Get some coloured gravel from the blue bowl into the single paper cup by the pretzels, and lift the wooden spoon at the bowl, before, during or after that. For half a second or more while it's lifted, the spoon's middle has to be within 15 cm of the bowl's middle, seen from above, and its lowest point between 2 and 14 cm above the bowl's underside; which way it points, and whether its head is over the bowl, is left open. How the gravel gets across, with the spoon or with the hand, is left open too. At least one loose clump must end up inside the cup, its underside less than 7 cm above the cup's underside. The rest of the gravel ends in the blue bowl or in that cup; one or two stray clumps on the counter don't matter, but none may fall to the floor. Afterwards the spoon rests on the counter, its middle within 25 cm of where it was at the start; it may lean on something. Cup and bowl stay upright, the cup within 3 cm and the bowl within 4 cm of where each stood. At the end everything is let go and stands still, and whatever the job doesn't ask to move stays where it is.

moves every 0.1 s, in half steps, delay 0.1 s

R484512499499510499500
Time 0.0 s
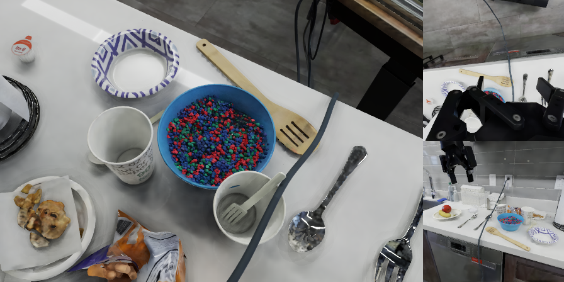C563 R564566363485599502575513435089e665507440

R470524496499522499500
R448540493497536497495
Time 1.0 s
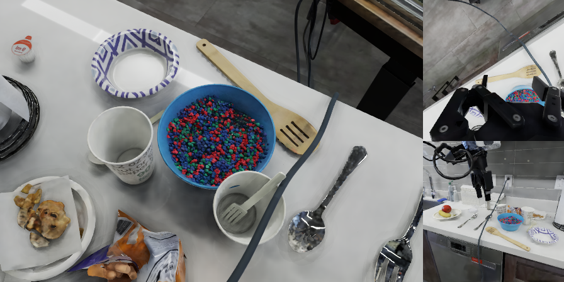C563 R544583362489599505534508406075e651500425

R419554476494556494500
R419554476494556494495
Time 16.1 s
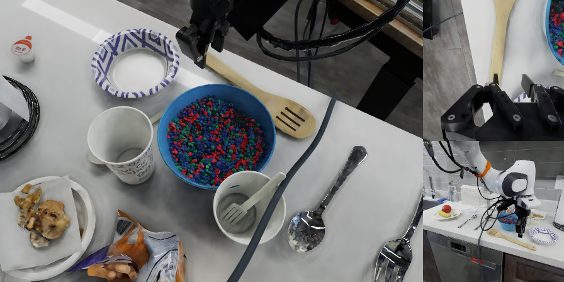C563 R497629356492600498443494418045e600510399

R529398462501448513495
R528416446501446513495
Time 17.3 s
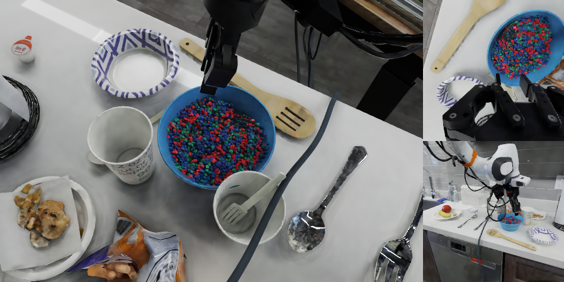C563 R497614328477596487504488401039e605508396

R485494427500458514495
R490492442500466511500
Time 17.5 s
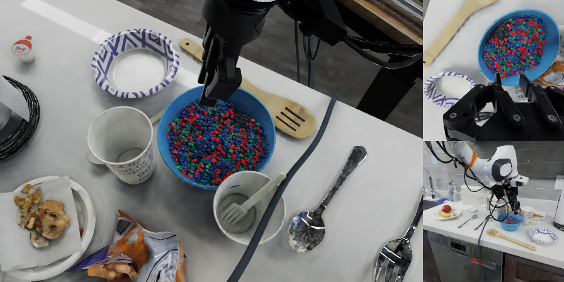C563 R497614324475596486510488401035e604509395

R490506436500464511500
R485520432500458514500
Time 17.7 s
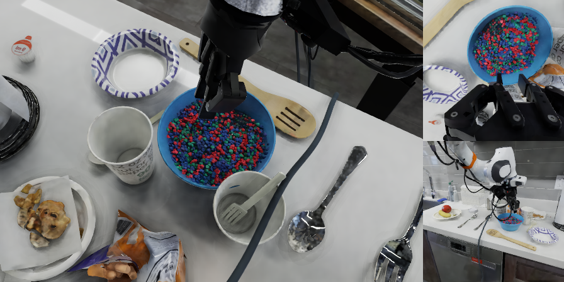C563 R496615318474595483520488403033e603510394

R487544439500452517500
R487558451500452517500
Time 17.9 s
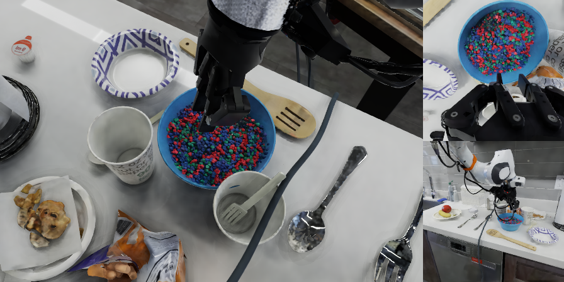C563 R496616314473594481528489405033e601512393

R490552470500462514500
R490546487500470511500
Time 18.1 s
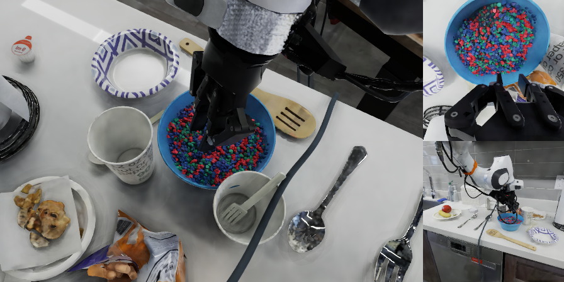C563 R495623309471593477541490409033e598515390

R493536499500476508500
R497526503499480507500
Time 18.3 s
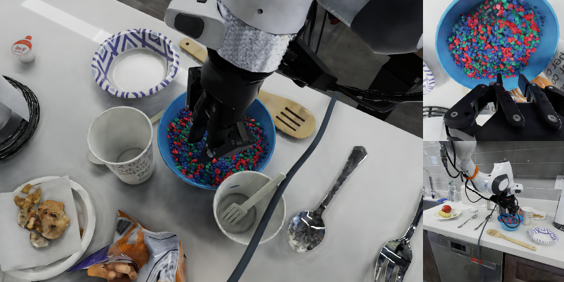C563 R494627309471592475546491412033e595516389

R500520506499484507500
R503510506499488504500
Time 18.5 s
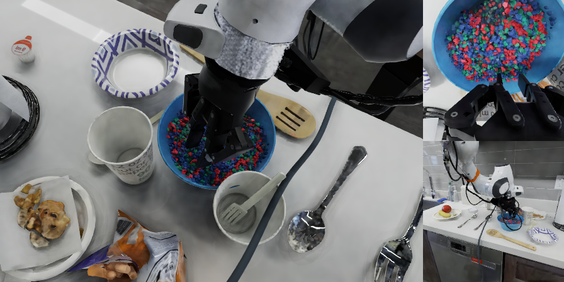C563 R494630308470592474549492413033e594518389

R506506506499492504500
R506504506500494503500
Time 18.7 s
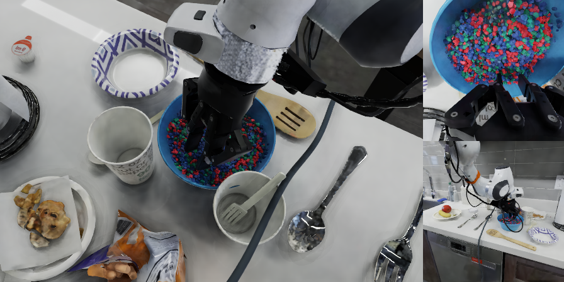C563 R494632308470592474551492414033e593518389

R507506507500494503500
R507508507
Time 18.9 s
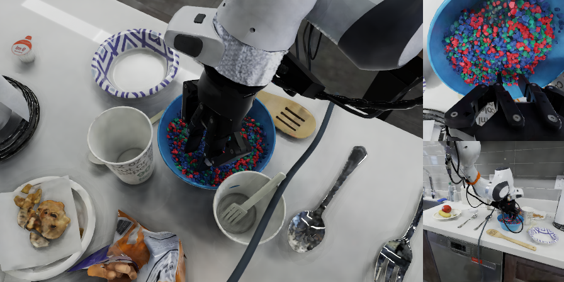C563 R494632308470592473551492414033e592519389

R507510507
R507506507
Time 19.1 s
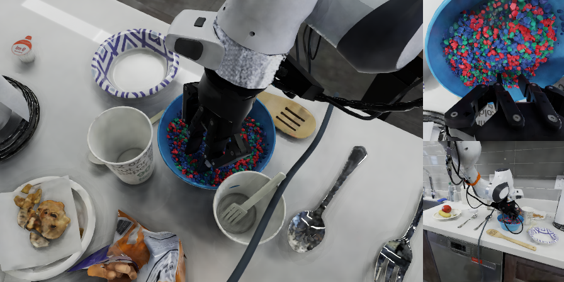C563 R494634308470592473551492415033e592519388

R507500507
R509500508
